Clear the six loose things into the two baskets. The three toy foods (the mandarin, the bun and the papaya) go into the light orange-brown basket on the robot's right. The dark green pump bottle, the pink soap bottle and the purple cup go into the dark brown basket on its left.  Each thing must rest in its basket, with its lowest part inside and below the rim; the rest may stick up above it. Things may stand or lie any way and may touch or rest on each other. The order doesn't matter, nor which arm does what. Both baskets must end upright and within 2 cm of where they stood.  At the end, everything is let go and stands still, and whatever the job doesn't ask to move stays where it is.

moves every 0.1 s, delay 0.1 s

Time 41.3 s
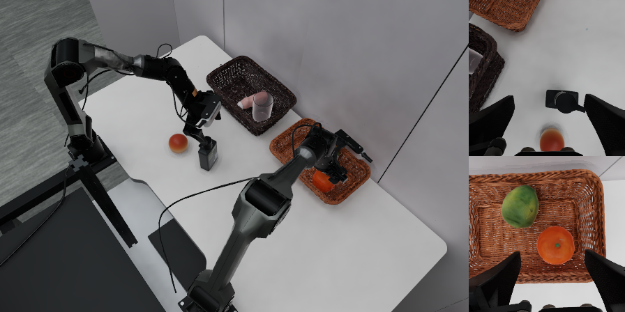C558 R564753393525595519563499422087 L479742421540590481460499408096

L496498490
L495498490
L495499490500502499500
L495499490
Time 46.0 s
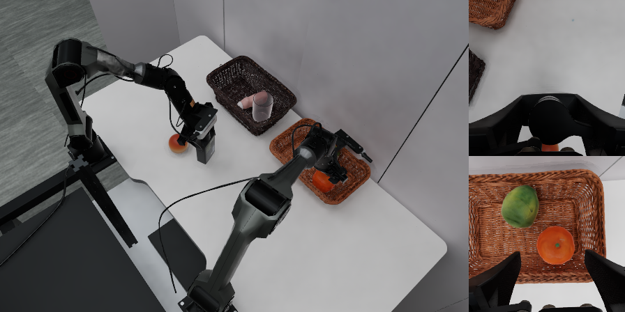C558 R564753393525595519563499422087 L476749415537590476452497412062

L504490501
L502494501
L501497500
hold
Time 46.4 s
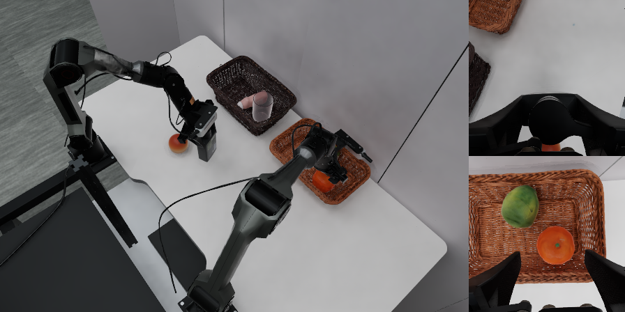C558 R564753393525595519563499422087 L477746415539589477452499412062

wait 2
R495494501 L502492504
R490488503 L503485508
R478486507500499500500 L506480518500499500490
R470484510501498500500 L508479527500497500490
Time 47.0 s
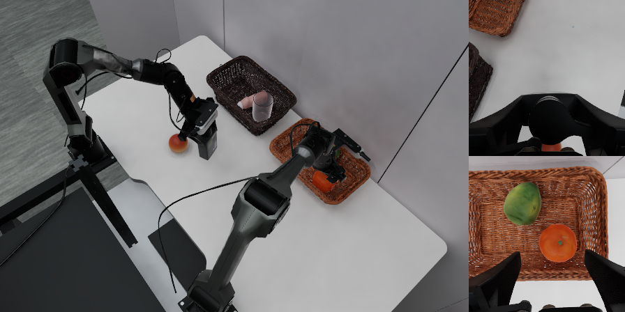C558 R562753394524595519564499423087 L478743416539589477451499413062

R464487511501498499500 L509481533500496500490
R461494509499497499500 L510485536500496501490
R461500508499496499500 L511490537500496502490
R461502509499495499500 L511493538499495502490
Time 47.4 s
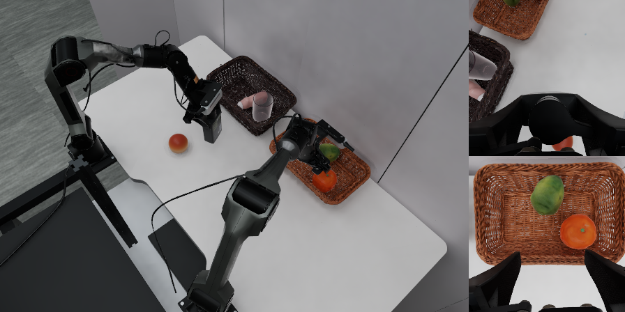C558 R550749399523595520567499426087 L482735427542588479456499410062

R462502510500495499506 L511495538499495502490
R463502512501494499506 L511495538500495502490
R463502512502494499508 L511496538500495501490
R463503512502493499506 L511496538500494501490
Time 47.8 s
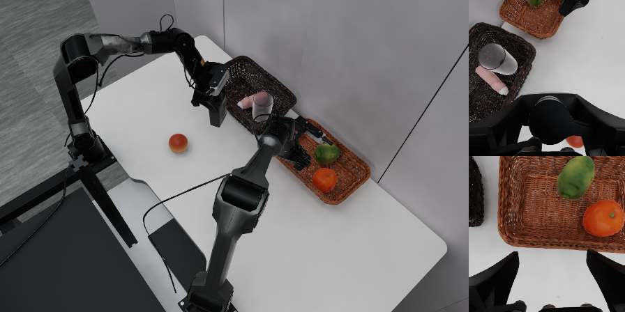C558 R536751403521596520572499431094 L486731441543589482462499407062

R463503512502493499500 L512496538499494501490
R463503513501493499500 L512496539499494500490
R463503513501494499500 L512496539500494499490
R463503512501494499500 L512497539500494498490
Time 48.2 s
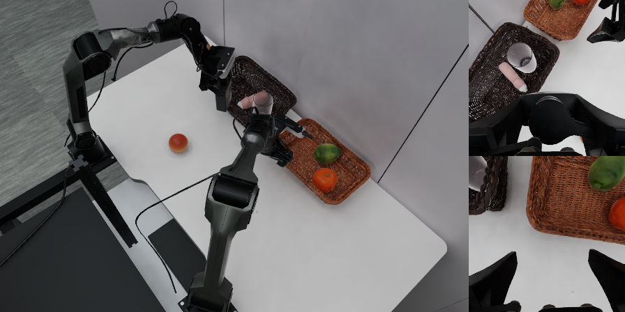C558 R523752407519595523578499437098 L491728454545588485469500405062

R463506512501493499500 L513499539500493498490
R463508512501493499500 L513501539500493499490
R463509512500493499500 L513506539500493499490
R463510511500493499500 L513509540499493500490
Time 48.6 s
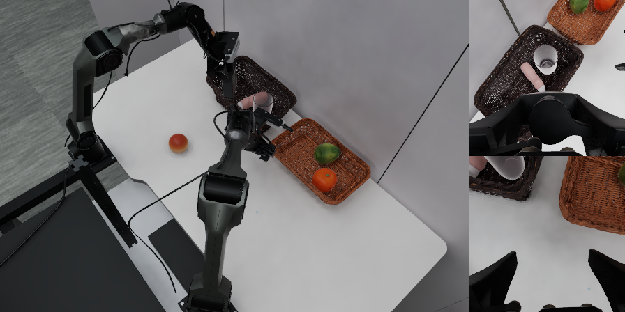C558 R510753412517595525583500444098 L495726467548587490476502403062

R463509512500493499500 L512517538499493501490
R463506514501494499500 L511522536499493501490
R463505515502494499500 L509530530499494501490
R463504515502493499500 L508535526499494501490
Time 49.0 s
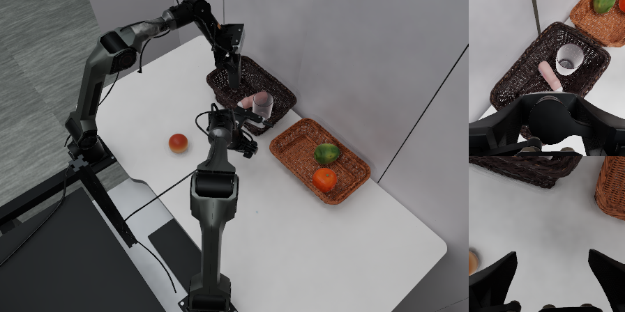C558 R496756415515595526587499451098 L499731480548587494484502401062

R463504515501493499500 L507539521499494501490
R463504516501493499500 L507539517499495500490
R463505514501494499500 L505535512499496501490
R464505512500494499500 L503532508499497501490
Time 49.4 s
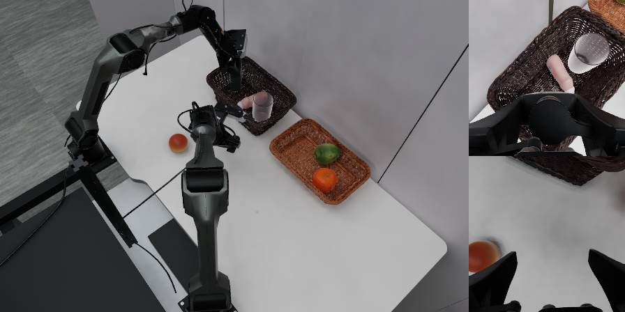C558 R483758421513595528591500459098 L501742486547588495489500401062

R464506512500494499500 L502527504499498501490
R464505512500494499500 L502522503499499501490
R464505512500495499500 L502520502
R465505511500496499500 L501519502
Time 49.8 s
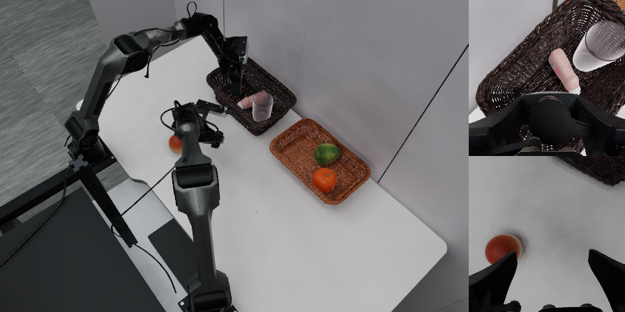C558 R469760425511595529594499467098 L501750487545589495491499400062

R478503507 L501514501
R484503505500499499500 L501514501499500500490
R486502506 L502514500
R486502506500500499500 L502515500
